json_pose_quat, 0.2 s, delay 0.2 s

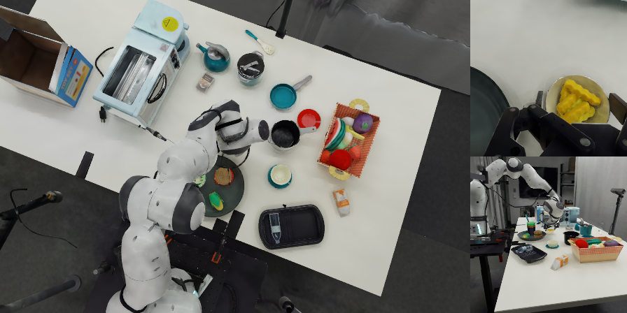R 580 111 34, -11 66 -74, 99 17 0, 88. Camera 315 -120 1395, 16 6 -98, 34 -94 0
{"arm": {"position": [0.580, 0.111, 0.034], "rotation": [0.273, -0.603, -0.714, -0.230], "gripper": 0.088}}

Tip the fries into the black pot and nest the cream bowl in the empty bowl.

{"arm": {"position": [0.579, 0.112, 0.035], "rotation": [0.273, -0.602, -0.714, -0.230], "gripper": 0.048}}
